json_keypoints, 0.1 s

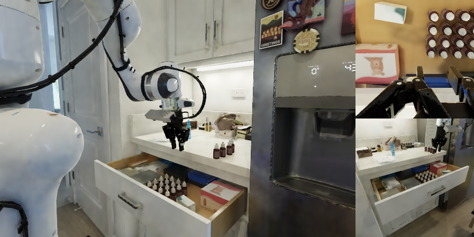R 539 -89 63, 17 -6 -98, 38 92 1, 39. Camera -183 -369 278, 93 36 -12, 36 -93 0
{"arm": {"points": [519.4, -82.4, 181.1, 528.0, -116.3, 62.6, 550.5, -61.7, 63.3]}}

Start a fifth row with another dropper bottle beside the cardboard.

{"arm": {"points": [576.6, -153.5, 220.2, 573.8, -184.1, 100.5, 596.7, -129.8, 100.6]}}
